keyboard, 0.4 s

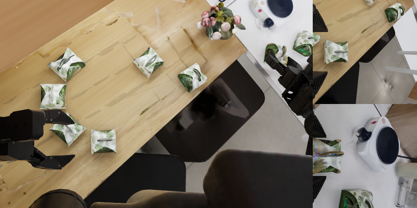R 667 803 348, 16 65 74, 98 0 -21, 68. L -20 684 41, 67 74 4, 7 0 -100, 69. Camera 841, 26 95 19, 96 -27 0

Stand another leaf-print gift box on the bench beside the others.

R> d1 f7 w7 x15
